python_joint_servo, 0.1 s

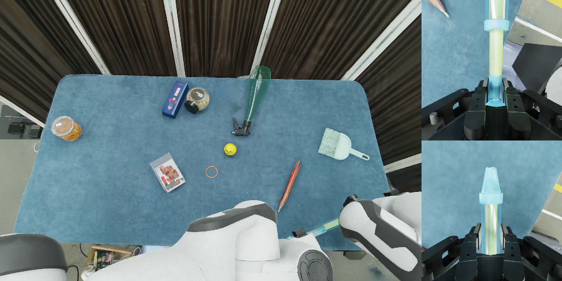R joints -4 -6 -32 -160 -7 154 -11, 312 -466 95, 0 1 -100, -90 -43 0, 26. L joints -17 16 -49 -138 22 147 -64, 187 -206 96, 0 0 -100, -90 -43 0, 18. Camera 243 -11 870, 35 2 -94, 10 -100 1
right.servo_j([-0.067, -0.104, -0.564, -2.785, -0.115, 2.688, -0.189])
right.gripper.move(0.026)
left.servo_j([-0.292, 0.271, -0.856, -2.414, 0.376, 2.563, -1.110])
left.gripper.move(0.018)

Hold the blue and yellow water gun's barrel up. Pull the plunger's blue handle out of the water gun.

right.servo_j([-0.068, -0.112, -0.567, -2.785, -0.130, 2.686, -0.177])
right.gripper.move(0.000)
left.servo_j([-0.294, 0.273, -0.856, -2.410, 0.377, 2.557, -1.110])
left.gripper.move(0.000)
